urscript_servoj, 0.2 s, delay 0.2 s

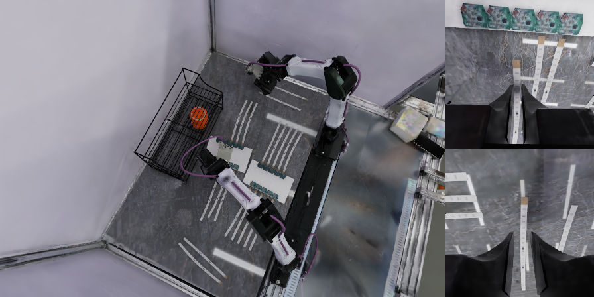R joints -17 110 75 -36 -5 -14, 378 -413 45, 33 -1 -94, -4 -100 -1, 22. L joints -25 130 106 -57 14 56, 410 98 46, 3 -29 -96, -99 -13 0, 8. Camera 305 291 1142, 12 -28 -95, -91 -42 1
servoj([-0.2969, 1.9277, 1.3113, -0.6332, -0.0873, -0.2436]) # right
rq_move(185) # right
servoj([-0.4440, 2.2637, 1.8554, -0.9967, 0.2379, 0.9839]) # left
rq_move(229) # left

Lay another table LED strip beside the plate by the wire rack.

servoj([-0.2969, 1.9311, 1.3110, -0.6332, -0.0873, -0.2436]) # right
rq_move(182) # right
servoj([-0.4619, 2.2987, 1.9245, -1.0298, 0.2850, 0.9993]) # left
rq_move(255) # left
